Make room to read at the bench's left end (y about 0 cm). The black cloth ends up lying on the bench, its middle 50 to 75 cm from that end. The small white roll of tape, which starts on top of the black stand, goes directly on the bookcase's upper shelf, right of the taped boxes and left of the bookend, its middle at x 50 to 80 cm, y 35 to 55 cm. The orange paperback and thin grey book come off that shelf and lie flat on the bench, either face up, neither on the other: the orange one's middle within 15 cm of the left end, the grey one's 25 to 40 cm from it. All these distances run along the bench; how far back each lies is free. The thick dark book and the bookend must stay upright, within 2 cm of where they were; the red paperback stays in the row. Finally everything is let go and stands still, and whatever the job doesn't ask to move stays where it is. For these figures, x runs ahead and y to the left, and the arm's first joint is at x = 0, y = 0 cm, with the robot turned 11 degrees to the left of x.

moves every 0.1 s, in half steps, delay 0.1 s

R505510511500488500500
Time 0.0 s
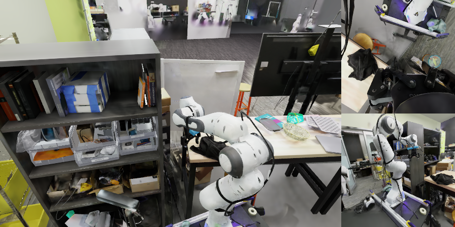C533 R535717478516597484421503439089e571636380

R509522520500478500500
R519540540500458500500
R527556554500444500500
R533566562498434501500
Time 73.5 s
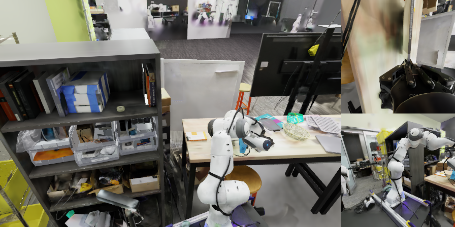C533 R647764555487557581497418557009e575657451

R500498496
hold
hold
hold
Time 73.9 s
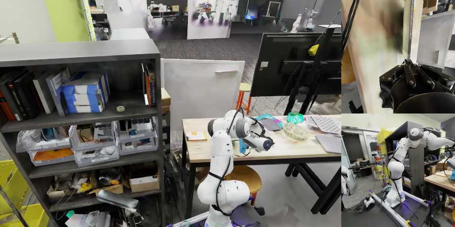C533 R648764554487557581498418558009e575657451

R497498499500498500540
R497500499502498499540
R498516496502498499540
R498530494502500499530
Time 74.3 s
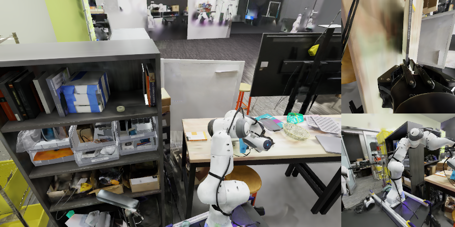C533 R648765554487558581497419558027e575657451

R500546494502500499517
R500556496504498498505
R502558499
R504558498506498500500
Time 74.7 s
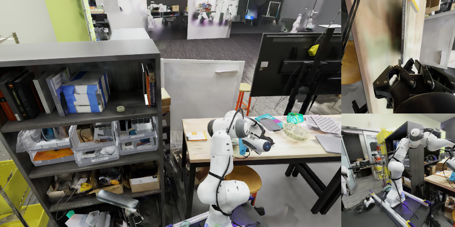C533 R647769551487559579498420560051e575658452

R506548493508500499500
R505536487508500499500
R506522474507500497500
R508510462509500496500
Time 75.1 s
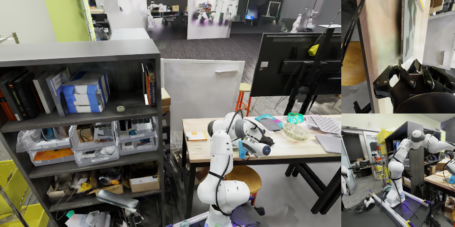C533 R647777549486560579498420560051e576661455

R509488453510500498500
R507468445510500498500
R503424436510500498500
R498388427510498498500
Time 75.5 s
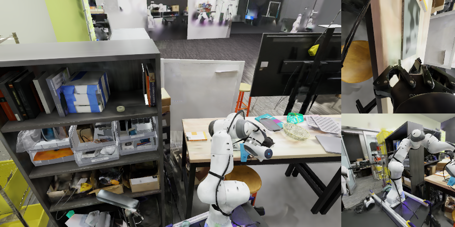C533 R649778542487560579498420561051e577659452

R492366423510498498500
R487358423508498499500
R482374432507500501500
R480392441
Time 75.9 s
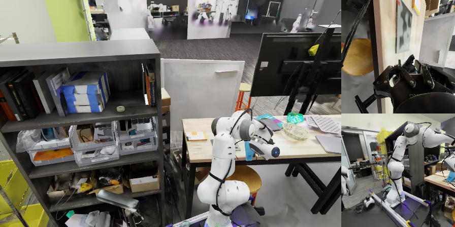C533 R651761532487559580496419559051e577648439

R480420457
R482442468
R486466482
R490482491
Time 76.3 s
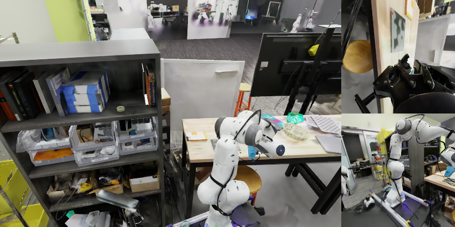C533 R650749525487557581497418557051e577641425

R492492497
R496496500
R496496502
R498494501
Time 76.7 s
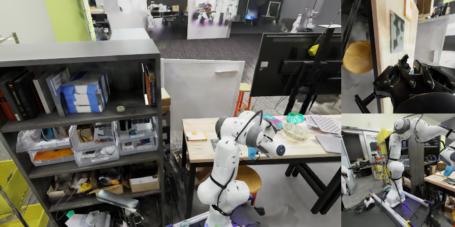C533 R649748524486557581497418557051e577640422

R498494501
R498494501
R500494500
hold
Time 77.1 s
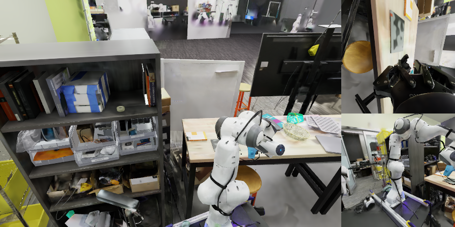C533 R649747524487557581497418557051e577639422

hold
hold
hold
hold
